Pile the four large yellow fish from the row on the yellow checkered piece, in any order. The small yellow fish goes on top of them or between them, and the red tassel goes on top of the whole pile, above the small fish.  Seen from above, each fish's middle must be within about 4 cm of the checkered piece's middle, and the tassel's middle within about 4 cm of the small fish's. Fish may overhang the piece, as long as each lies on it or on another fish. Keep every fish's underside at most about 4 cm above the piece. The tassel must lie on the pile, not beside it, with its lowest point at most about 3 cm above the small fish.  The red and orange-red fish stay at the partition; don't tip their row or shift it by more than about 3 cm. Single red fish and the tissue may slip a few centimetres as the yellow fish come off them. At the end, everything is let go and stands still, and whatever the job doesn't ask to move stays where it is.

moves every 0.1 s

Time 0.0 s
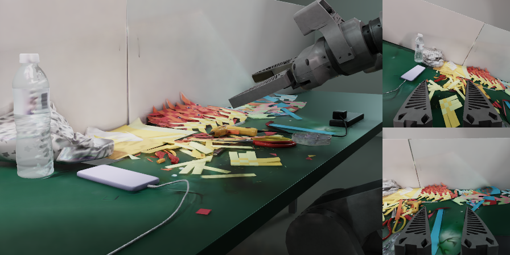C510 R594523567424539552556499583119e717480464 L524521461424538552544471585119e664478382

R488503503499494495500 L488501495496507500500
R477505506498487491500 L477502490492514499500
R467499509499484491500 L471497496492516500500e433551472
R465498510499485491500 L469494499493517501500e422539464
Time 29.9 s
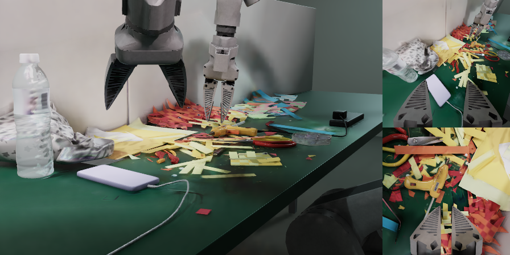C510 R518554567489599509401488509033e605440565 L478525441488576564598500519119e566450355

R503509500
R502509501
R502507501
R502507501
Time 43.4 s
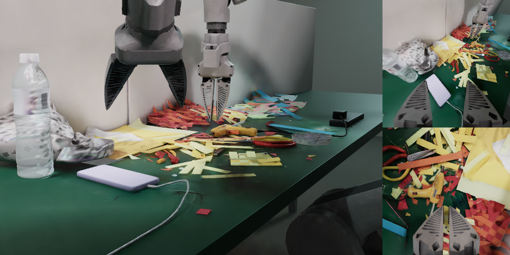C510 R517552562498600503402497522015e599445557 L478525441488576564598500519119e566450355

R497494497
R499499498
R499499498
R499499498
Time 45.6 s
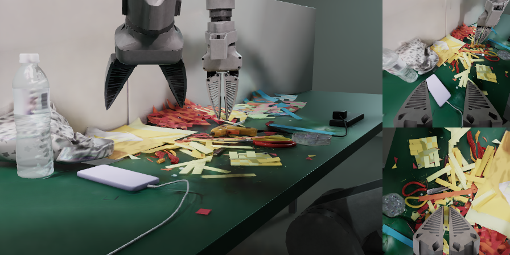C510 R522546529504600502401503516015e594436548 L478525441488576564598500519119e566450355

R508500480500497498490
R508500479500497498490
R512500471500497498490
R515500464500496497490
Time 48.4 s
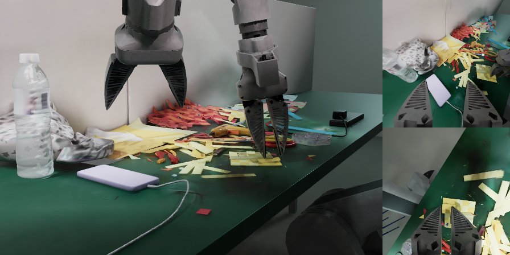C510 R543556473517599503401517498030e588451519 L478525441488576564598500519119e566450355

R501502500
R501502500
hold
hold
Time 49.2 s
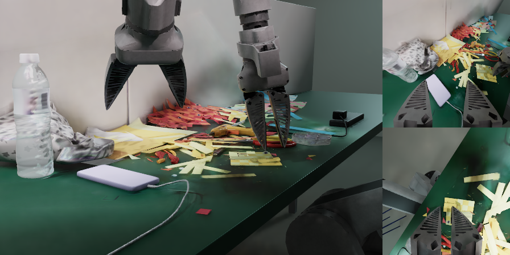C510 R544550472517598503402518497031e588449520 L478525441488576564598500519119e566450355

R499480503
R498492503
R500498501
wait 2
R500498515500501501500
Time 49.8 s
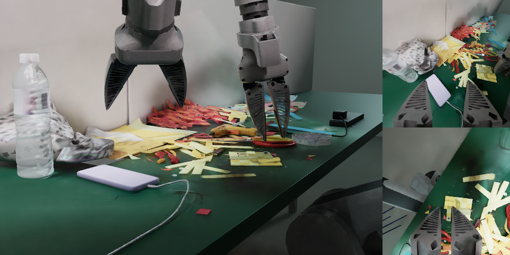C510 R543547473517598503402517498031e588445522 L478525441488576564598500519119e566450355

R500498530500502503500
R498498538501503504500
R498498539501504503500
R498498538501504503500
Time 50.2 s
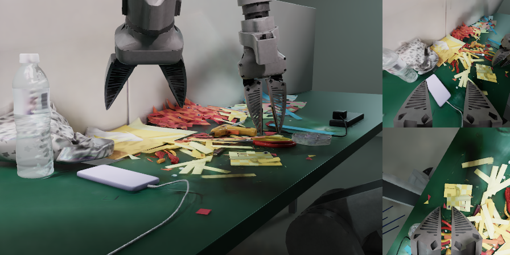C510 R543547487513599503401513501031e589441535 L478525441488576564598500519119e566450355

R498499539501503503500e508485530
R499500540501503503500e509485529
R497497539501503503500
R499498538501503503500
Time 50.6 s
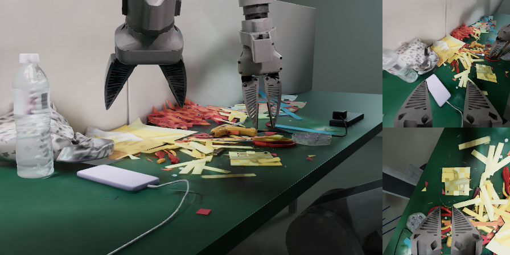C510 R543546502509599504401509506031e593437547 L478525441488576564598500519119e566450355

R499499538501503503500
R499499539501503503500
R498499538501503503500
R498499538501503504500
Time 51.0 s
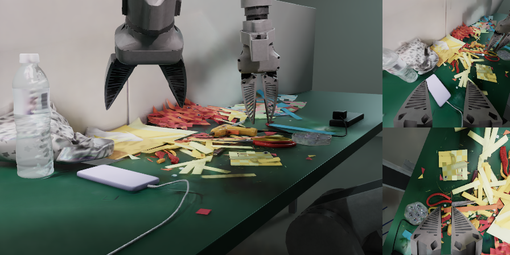C510 R543546516506600505401505511031e599435557 L478525441488576564598500519119e566450355

R497499539501502504500
R497499539501502504500
R497498539501503504500
R498499539501503503500
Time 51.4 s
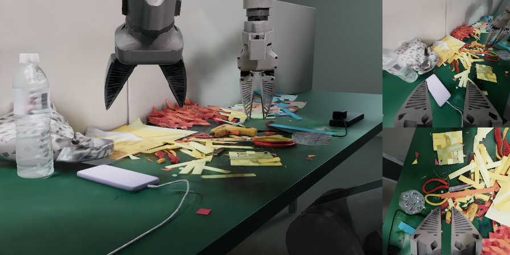C510 R543546532501600506401501515031e606433566 L478525441488576564598500519119e566450355

R498499538501502503500
R498498538502502504500
R497498539502503504500
R497498538501503503500
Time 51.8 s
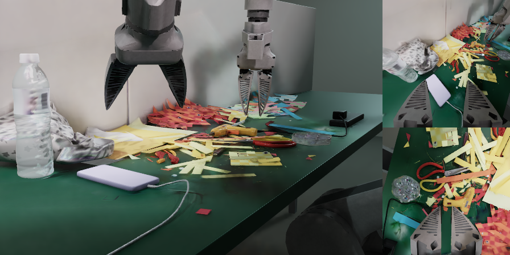C510 R543546546498600508402496519031e613431572 L478525441488576564598500519119e566450355

R498499538501502503500
R498499539501502504500
R498498538501503504500e521505515
R498498538501503504500e520506513
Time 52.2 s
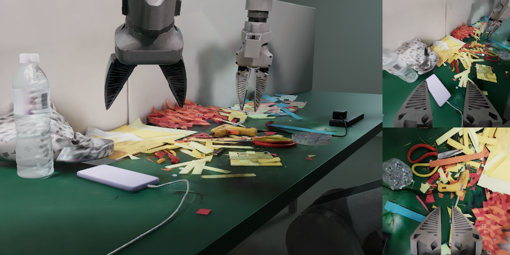C510 R542545562493599509403491522031e621432578 L478525441488576564598500519119e566450355

R501501536500503503500
R502502537501503502500
R499503538501502503500
R498504538501502503500
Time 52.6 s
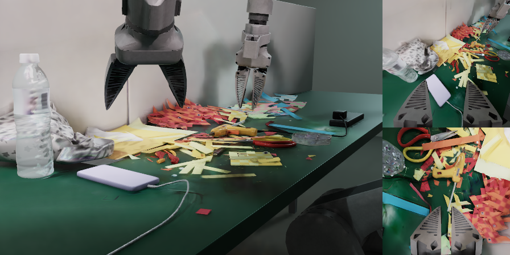C510 R542546576490599510404487526031e627433581 L478525441488576564598500519119e566450355

R499506535501502502500
R500505522
R501510516e506511503
R501513515e505513503
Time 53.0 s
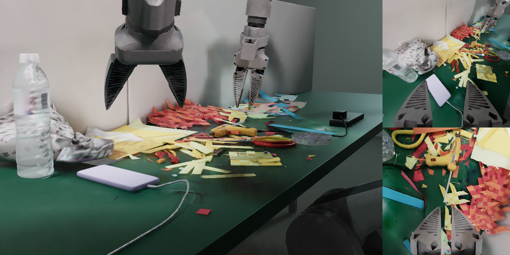C510 R541547586488599511405485527031e629436583 L478525441488576564598500519119e566450355

R503514512
R502511510
R502509509
R502509507500500500500
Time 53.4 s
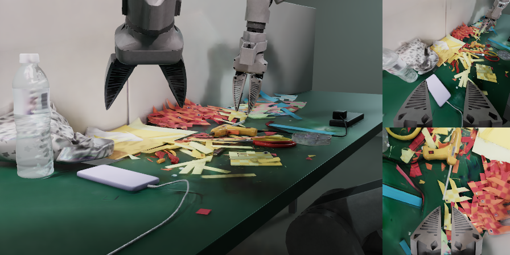C510 R541551589488599511405486528031e630438583 L478525441488576564598500519119e566450355

R502508506
R502507506
R502506506
R502507506
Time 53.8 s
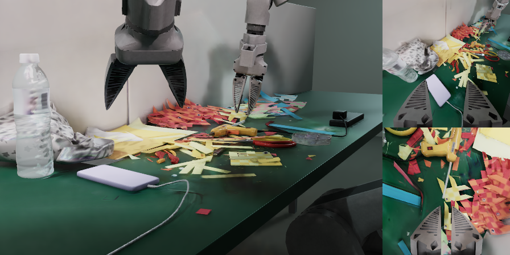C510 R542552591488599511405485528031e630439583 L478525441488576564598500519119e566450355

R501507506
R501506504
R502504502
R501503501
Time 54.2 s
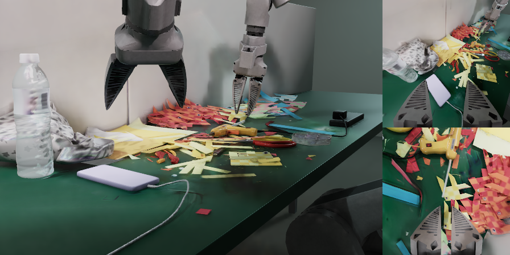C510 R542553592488599511405485528031e630440583 L478525441488576564598500519119e566450355

R501503501
R501503501
R501503501
R501502500
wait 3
R500503500
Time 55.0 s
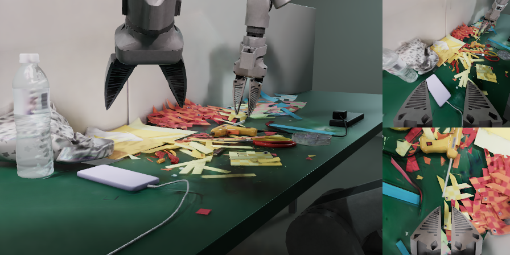C510 R542554593488599511405486528031e630440583 L478525441488576564598500519119e566450355

R500505500
R500505501
R499505501
R499505501
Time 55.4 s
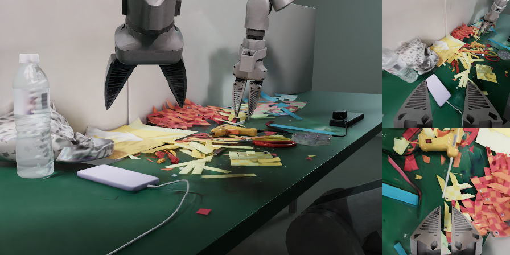C510 R542556593488599511405486527031e630442583 L478525441488576564598500519119e566450355

R499505500
R499504500
R499503500
R499503501
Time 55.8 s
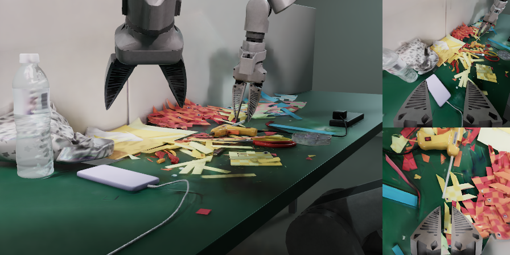C510 R542557593488599511405486527031e629443583 L478525441488576564598500519119e566450355

R499503501
R499503500
R499502500
R499502500
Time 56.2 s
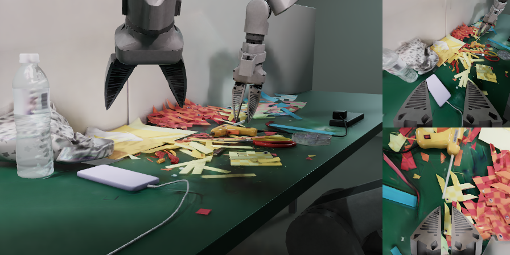C510 R542559593488599511405486527031e629443583 L478525441488576564598500519119e566450355

hold
R499501501
R499501501
R499502500
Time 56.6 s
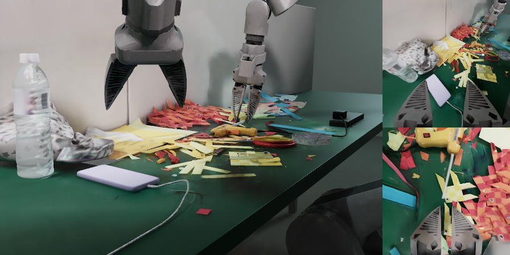C510 R542559593488599511405486527032e629444583 L478525441488576564598500519119e566450355

hold
R500500500
hold
R500499500
R500498500
R500497500
R500497500
R500497500
R500497500500500500468
R500497500500500500468
R500498501500500500488
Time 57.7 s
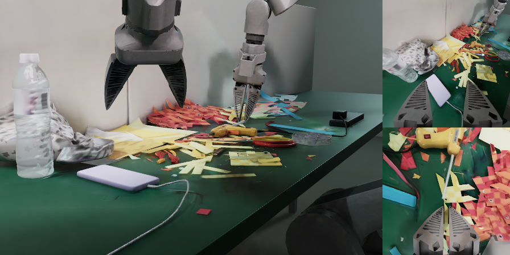C510 R542559593488599511405486527013e629443583 L478525441488576564598500519119e566450355

R500498501500500500488
R500499500500500500488
R500494501
R500489502
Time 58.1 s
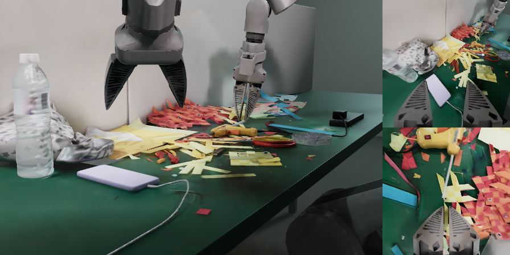C510 R542557593488599511405486527013e630442583 L478525441488576564598500519119e566450355

R499480502
R499474500
R499482500
R499493500
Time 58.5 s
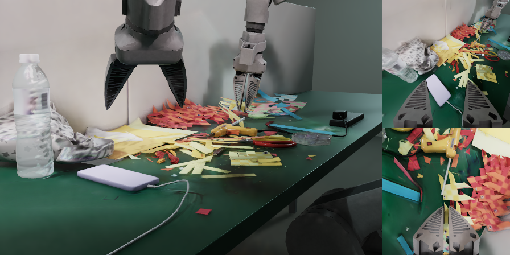C510 R542550594488599511405486527013e631439583 L478525441488576564598500519119e566450355

hold
hold
hold
R500505499
R500510500
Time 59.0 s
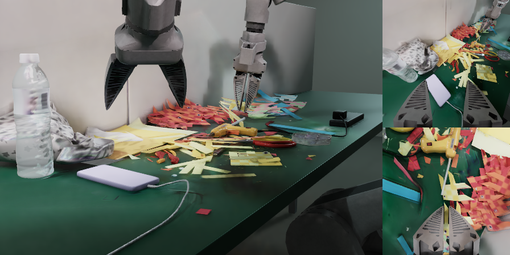C510 R542551594488599511405485527013e631439583 L478525441488576564598500519119e566450355

R501513502
R502513504
R503507508
R504502511
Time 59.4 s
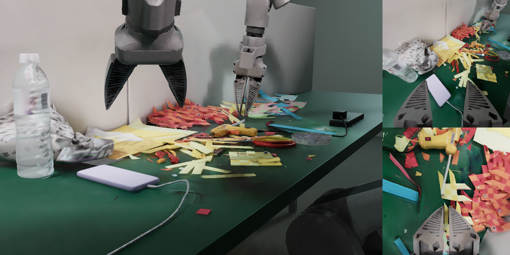C510 R542553596488599511405486527013e631440584 L478525441488576564598500519119e566450355

R503487509
R501474504
R498480502
R498492502
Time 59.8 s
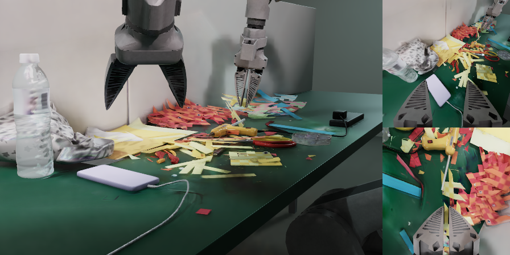C510 R543547598488599511405486527013e632437584 L478525441488576564598500519119e566450355

hold
hold
hold
hold
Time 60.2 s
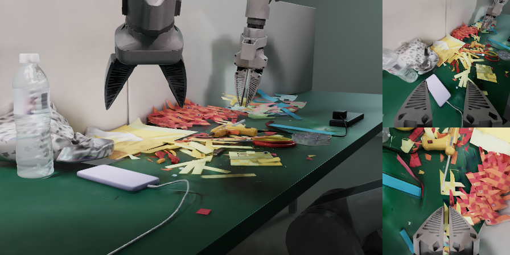C510 R543547598488599511405486527013e632437584 L478525441488576564598500519119e566450355

hold
hold
R499498485
R499496470
R498494463
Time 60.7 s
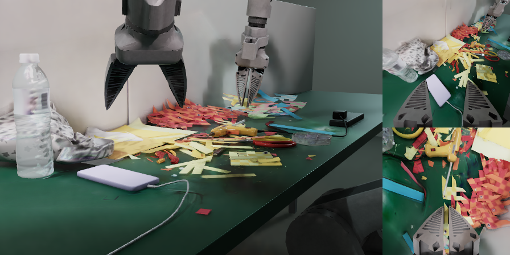C510 R543546590489599511405486527013e632436584 L478525441488576564598500519119e566450355

R498496477
R498498477499499499490
R499499469499498498490
R500500462499497498490
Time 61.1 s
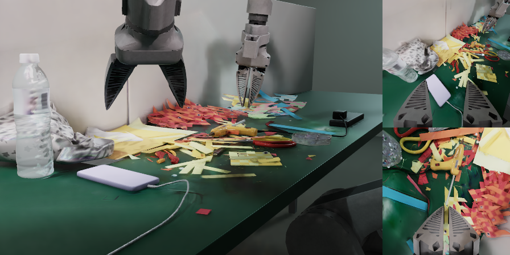C510 R543545579490599510404488525013e629435583 L478525441488576564598500519119e566450355

R500500475
R499500476500499499490
R499500468499498498490
R499501461499497498490
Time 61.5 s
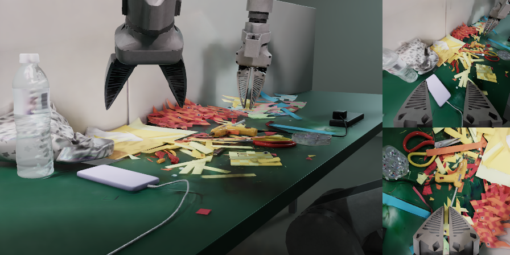C510 R542545568491599509403489522013e625434580 L478525441488576564598500519119e566450355

R501502476
R502504475499499498490
R502503467499498498490
R502504460499497497490
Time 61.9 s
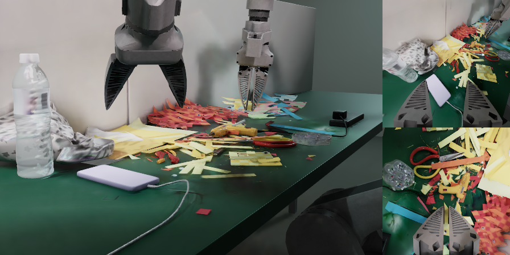C510 R542544556493599509402492519013e620434577 L478525441488576564598500519119e566450355

R502504475e490507494
R503504475499499498490e490508493
R503504469499498498490
R503504461499497497490
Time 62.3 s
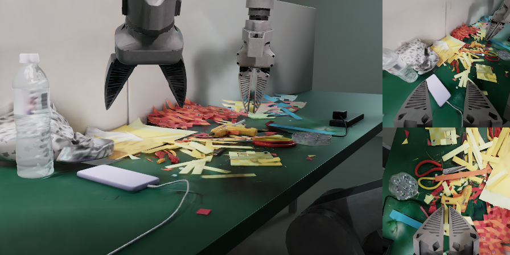C510 R542545545495600508401494516013e614435574 L478525441488576564598500519119e566450355

R503504474499498498490
R503504474499499498490
R503503467499498497490
R503503461499497497490
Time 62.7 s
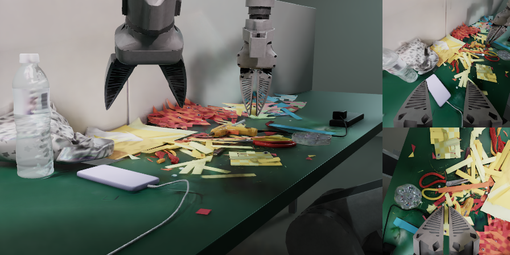C510 R542545533497600507401496513013e609436569 L478525441488576564598500519119e566450355

R503503475
R503504475499499498490
R503503468499499497490
R504503461499497497490
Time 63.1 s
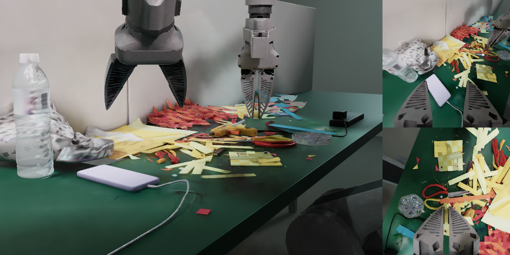C510 R542545522499600506401498510013e603437563 L478525441488576564598500519119e566450355

R503504474499498498490
R504504475499499498490
R503503467499499497490
R504503460498497497490
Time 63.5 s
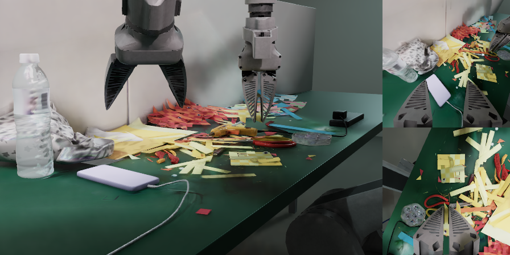C510 R541545511501600505400501507013e598438556 L478525441488576564598500519119e566450355

R504503474499498498490
R504503475499499497490
R503502467499499497490
R503503460499497497490e486500471
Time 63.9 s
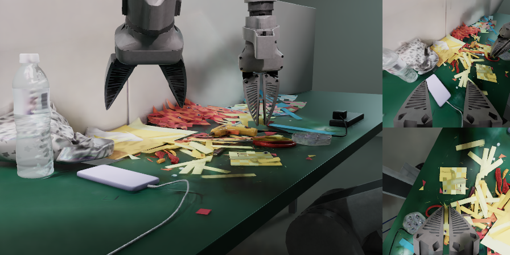C510 R542545499504600504400504504013e594440548 L478525441488576564598500519119e566450355

R504503474499498498490e491497481
R501501476500498499490
R500501470500498498490
R502502462499497497490
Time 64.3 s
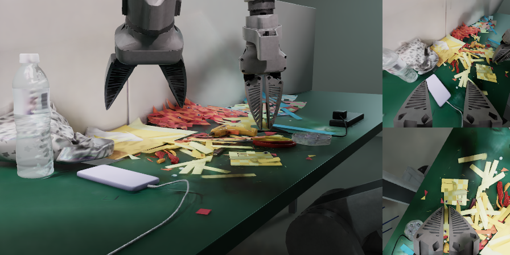C510 R541545488506600504400506501013e590440539 L478525441488576564598500519119e566450355

R503502474499498498490
R504506474499498498490
R503509467499498498490
R503509467499498498490
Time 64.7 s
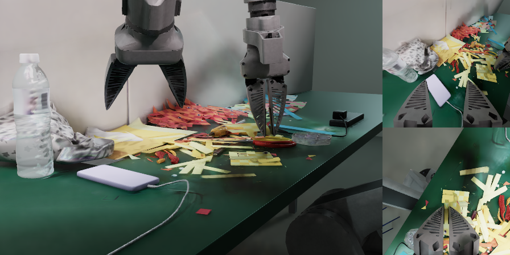C510 R542547477508600503400508499013e588443530 L478525441488576564598500519119e566450355

R502518476
R502527483
R503521490
R503513495
